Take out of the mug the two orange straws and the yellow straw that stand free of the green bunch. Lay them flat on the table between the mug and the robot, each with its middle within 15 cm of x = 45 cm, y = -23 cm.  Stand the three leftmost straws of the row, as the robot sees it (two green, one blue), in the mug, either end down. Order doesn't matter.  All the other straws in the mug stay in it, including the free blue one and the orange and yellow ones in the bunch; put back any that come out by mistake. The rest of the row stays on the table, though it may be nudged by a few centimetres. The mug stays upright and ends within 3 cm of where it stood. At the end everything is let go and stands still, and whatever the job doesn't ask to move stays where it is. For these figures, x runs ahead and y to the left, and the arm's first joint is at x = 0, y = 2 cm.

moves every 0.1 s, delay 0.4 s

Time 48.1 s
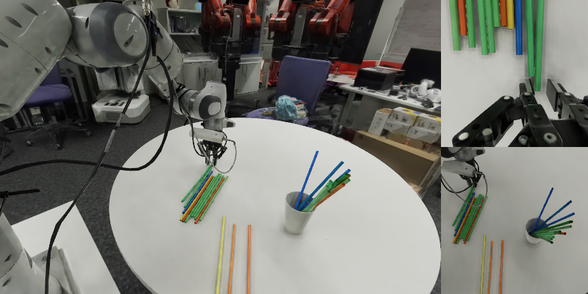C529 R494634448495599490407500537024e441506370

R501500500500499500479
R500500499500499500489
R500500499500499500493
R500500499500499500493
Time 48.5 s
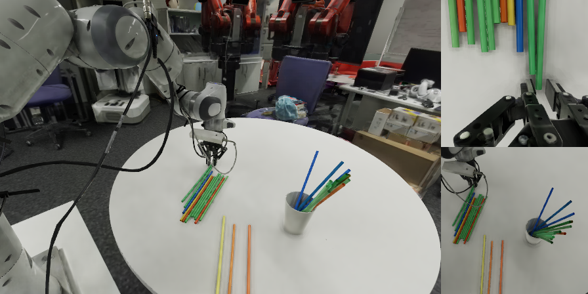C529 R495634448496599490407500537016e441507370

R500500499500499500493
hold
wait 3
R500491499
R500482499
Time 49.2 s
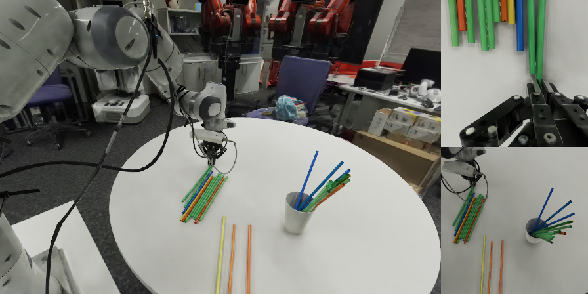C529 R495634449496599490407500537006e441507370

R504465494500503497493
R508448489501505495493
R519438473503512489493
R526435457505518484493
R531436443506522480493
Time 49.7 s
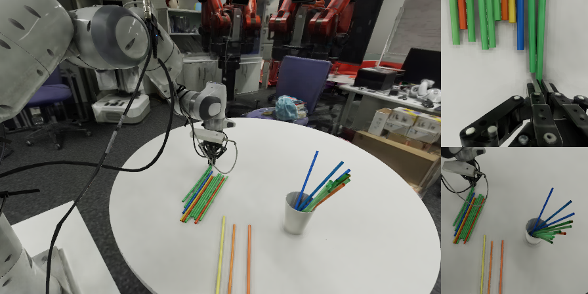C529 R495634449496599491407500536006e441506370

R531438434508525478493
R529440431509526478493
R526441431510527478493
R525442432510527478493
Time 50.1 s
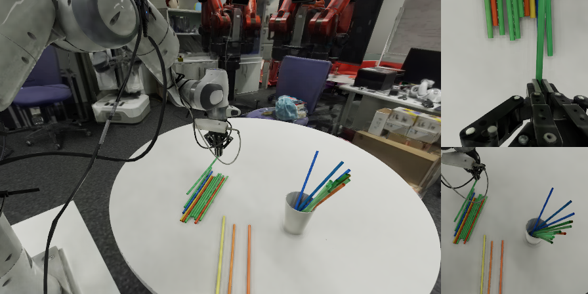C529 R505619446508600495411509545006e438496366

R525442435511527478493
R525443437512527479493
R526445440513526479493
R528446441513526479493
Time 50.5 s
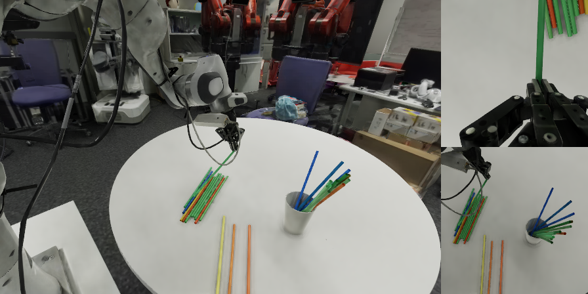C529 R520602430533594498430526566006e430482357

R530447443514526479493
R532448445514526478493
R534448446514526477493
R538447447513526476493
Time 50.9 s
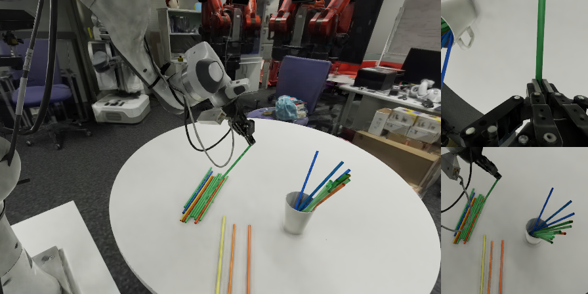C529 R533585412557582496457534584006e421474351

R542446449511526474493
R544445450510525473493
R546443451509525472493
R545443453509524472493
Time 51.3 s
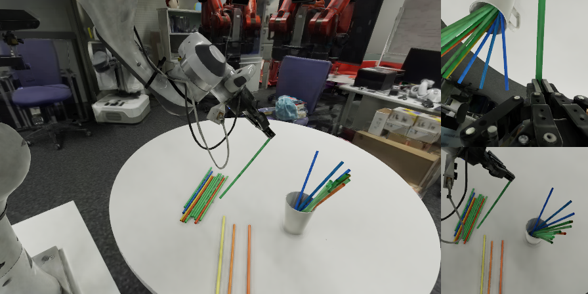C529 R542571397570571490484530594006e414471349

R545442456509524472493
R541452464508520475493
R538462469506517479493
R531480477504512485493
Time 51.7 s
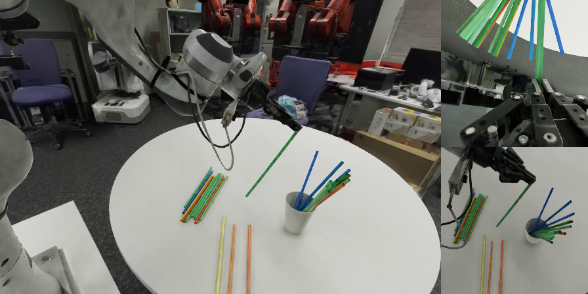C529 R556555377581553475518518597006e407477358

R525492483502507490493
R517496492502504493493
R512497499502502496493
R508496504503501497493
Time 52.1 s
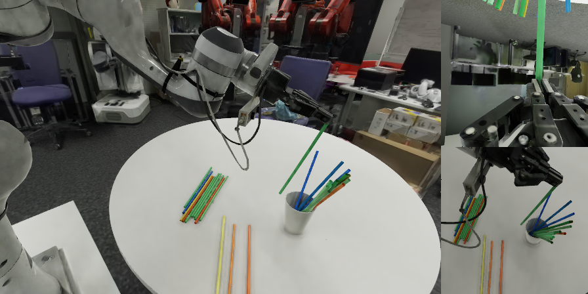C529 R567544365584538462539506592006e406487367

R507495507503501498493
R506495506503501498493
R506495505503501498493
R505496504
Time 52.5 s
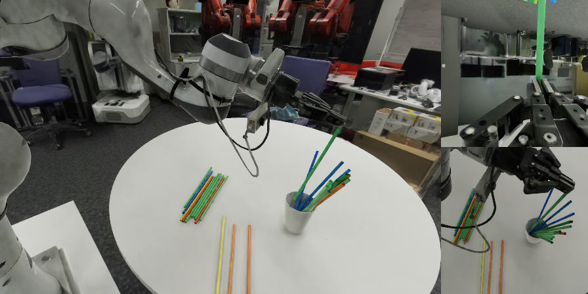C529 R570544360585533458543504590006e408492371

R504498502
R502499500
hold
hold
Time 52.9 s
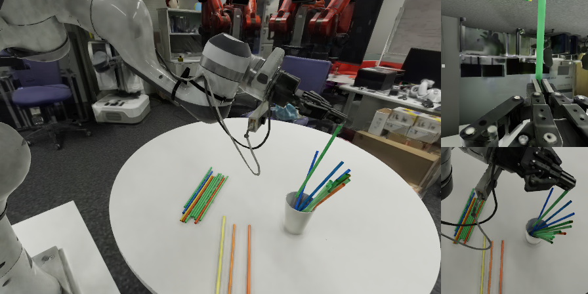C529 R571543361585532458543502590006e408493372

hold
hold
R498506496
R497513492
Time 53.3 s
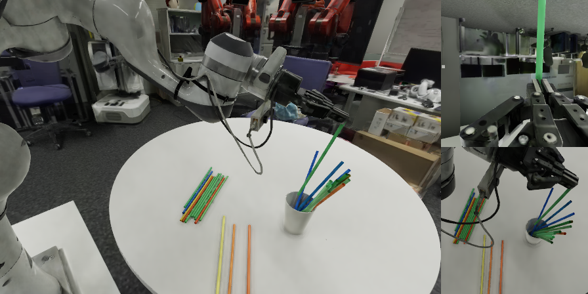C529 R572543362585532459544500590006e409494372

R497524489
R497533487
R498539490
R500541493
R501539495
R501536497
R501530497
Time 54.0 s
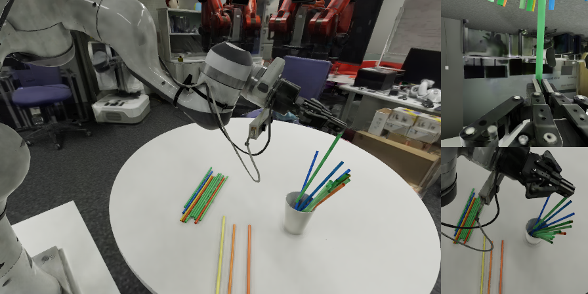C529 R572547360584532457545501589006e410496373

R501526498
R500521499
R500518499
R500511499
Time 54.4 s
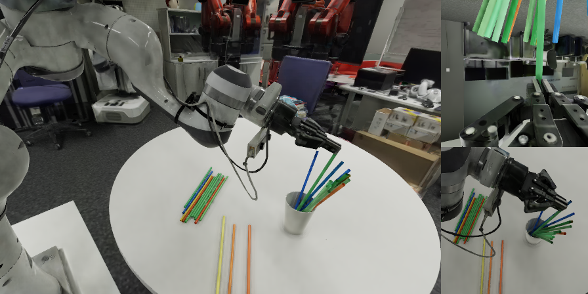C529 R572561359584532456546501589006e412504378

R501505499
R501501499501498501517
R501500499502498501517
R501500500502498501517
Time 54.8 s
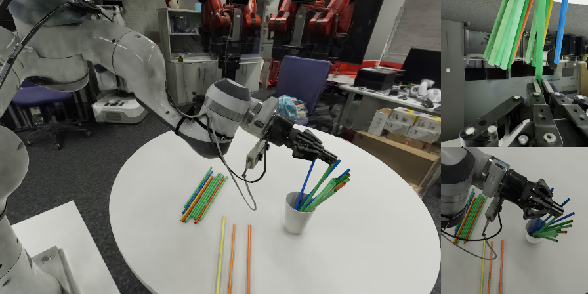C529 R571568358584532456546501589006e412510380

R501500500502497501508
hold
R499499498
R498498498
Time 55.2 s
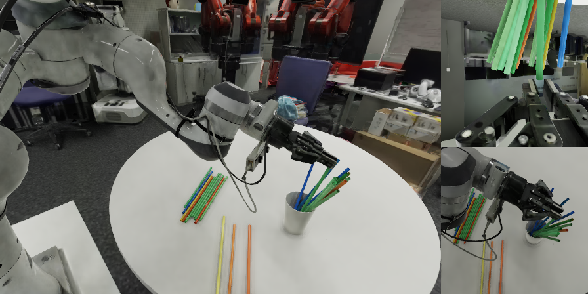C529 R572569358584531456546502589016e412511380

R497498499
R497499500
R497499500
R497499500
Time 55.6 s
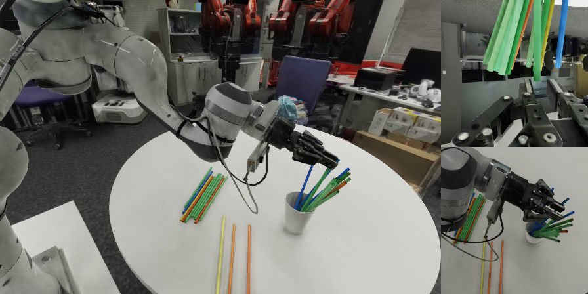C529 R572569358585532459544500590024e413511380

R497499501
R498499501
hold
hold
hold
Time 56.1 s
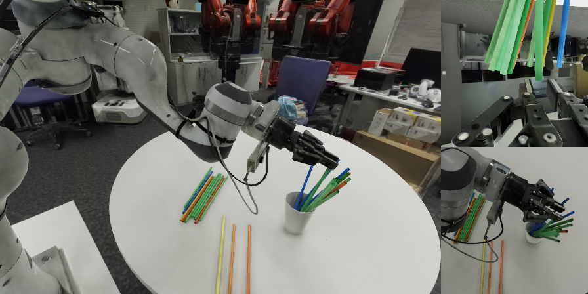C529 R572569358585533459544500590024e413511380

hold
R493495503
R487490506
R475488515499498503500
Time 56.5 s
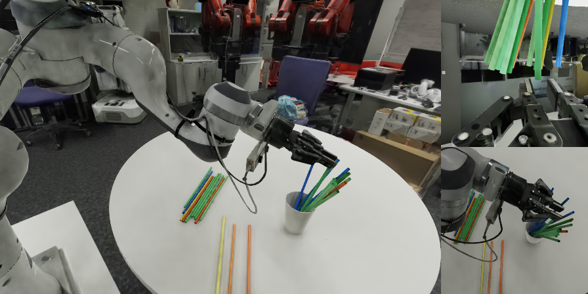C529 R572569358585532459543500590024e413511380

R466489522498496506500
R461502529496491512500
R459514532494488516500
R458526537493483521500
R457533542492480525500
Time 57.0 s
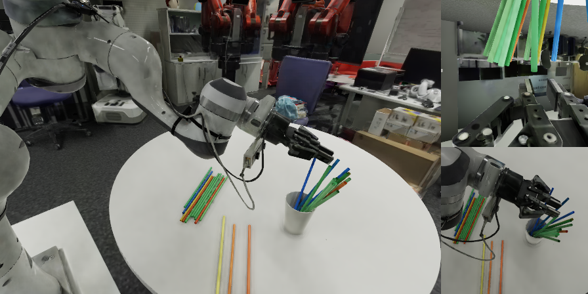C529 R570567360586532460542501591024e410511380

R456538547492477528500
R456538550493476529500
R455536552493475529500
R455534553493475530500
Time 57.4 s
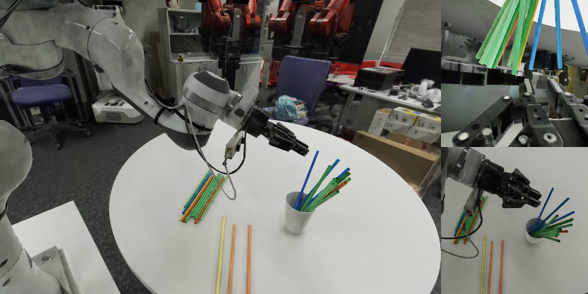C529 R557569372586540469527514595024e401501376

R457533551493476529500
R460529550493476529500
R463523550492476528500
R464520549492477527500
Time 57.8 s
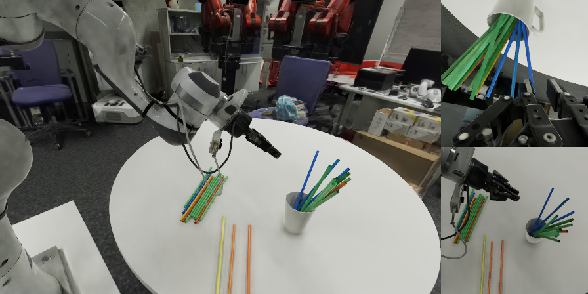C529 R543582387579559484497529596024e404487367

R464520547491477526500
R463525544490477525500
R461533542488478525500
R461540541487478525500
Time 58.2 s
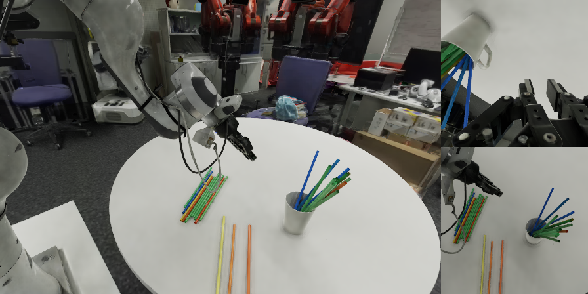C529 R529595403561579497462532587024e417476355

R461546541487478526500
R462551542486478526500
R465555542486479526500
R467557542487480526500
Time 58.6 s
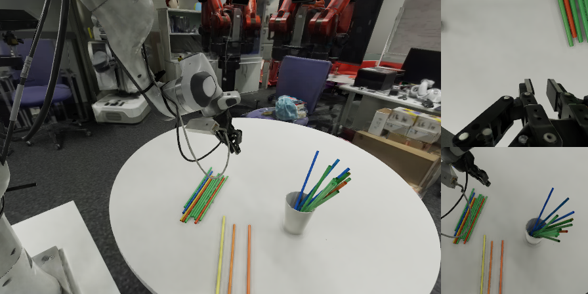C529 R516599420539592503433526570024e428474349

R473559536489484523500
R479561530490488520500
R489559518493494514500
R495555509495499510500
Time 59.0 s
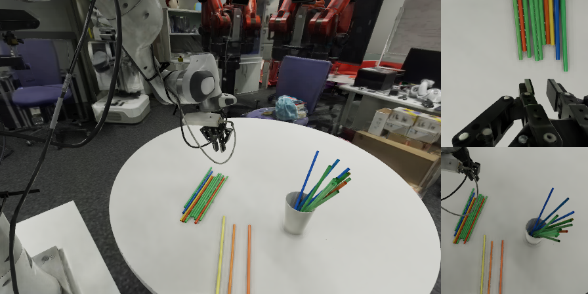C529 R502607433517599499412515545024e434479352

R499544501496502508500
R499533496496504506500
R499524494497504506500
R497519493497505505500
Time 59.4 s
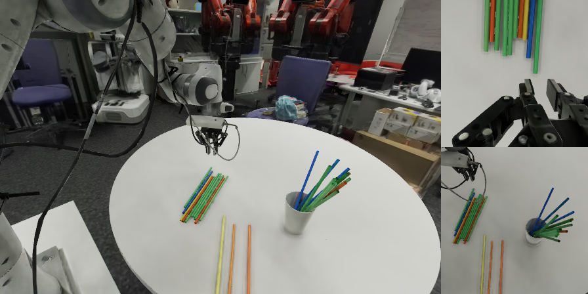C529 R495616442503600493405505530024e440489360

R496519492497505505500
R496520491497505505500
R497518492497504504500
R499514495498503503500
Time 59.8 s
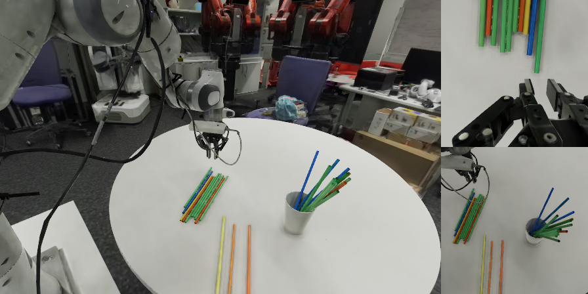C529 R496622445502600493404504527024e442495363

R500507499499503501500
R500501501
R499498501
R498497500
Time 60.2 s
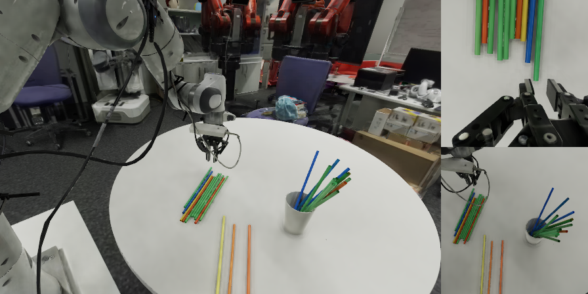C529 R495626442498599490405501530024e444497363

R499497499
R499498498
R499498498
R499498498
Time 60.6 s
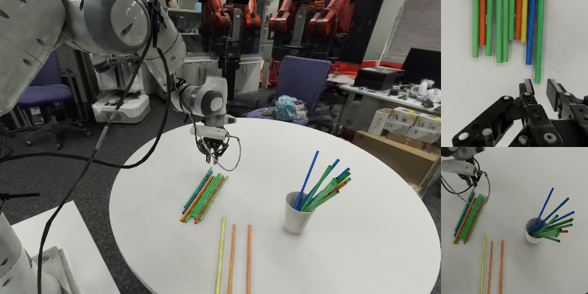C529 R495628443496599490405500532024e445499364

R499498498
R499498498
R499498498
R498503498
R498509497
R498513497
R499517498
R501518499
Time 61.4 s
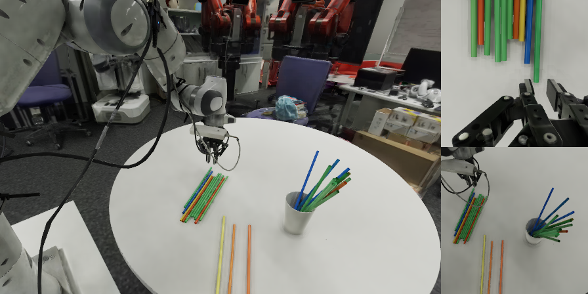C529 R495627443496599490405500532024e444499364

R503518501
R504517502
R505515504
R506514505
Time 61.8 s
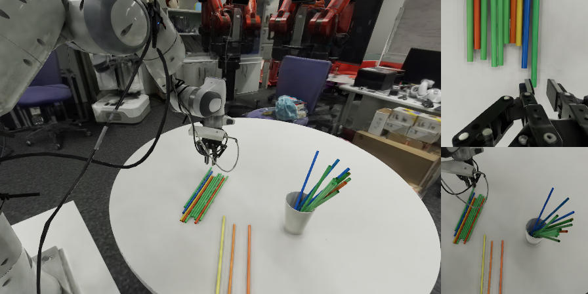C529 R494629442496599489405499532024e444499364

R506513506502500498500
R507511506503500498500
R507510507503500498500
R507510507503499498500
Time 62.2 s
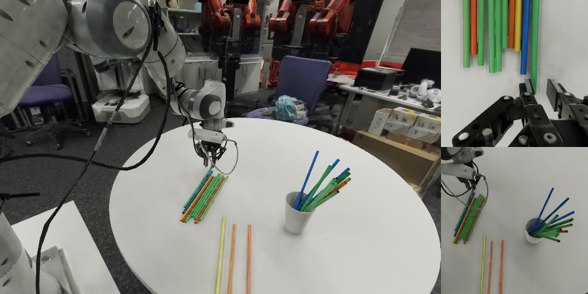C529 R493631441495599488405499532024e445500364

R507510506502499498500
R507510506502499498500
R506509505
R505506504501499499476
